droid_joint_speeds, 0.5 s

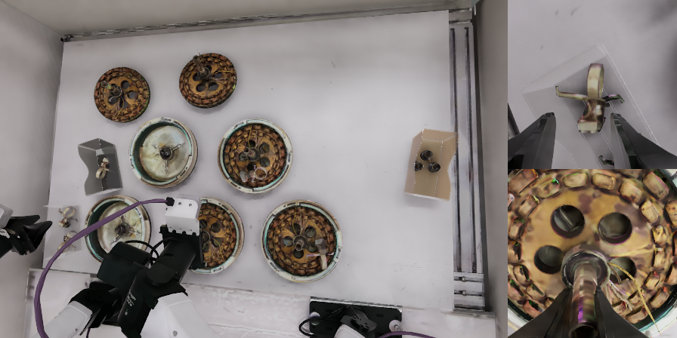R joints 66 108 88 -56 22 68, 184 46 101, 42 3 -91, -5 -100 -5, 14. L joints 57 76 52 -48 40 75, 211 477 107, 67 -16 -73, -36 -93 -12, 34. Camera 292 -197 698, 9 19 -98, 2 -98 -19

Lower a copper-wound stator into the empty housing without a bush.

[0.00, 0.01, 0.03, -0.01, -0.01, 0.00, 1.00, 0.00, 0.00, 0.00, 0.00, 0.00, 0.00, 0.64]
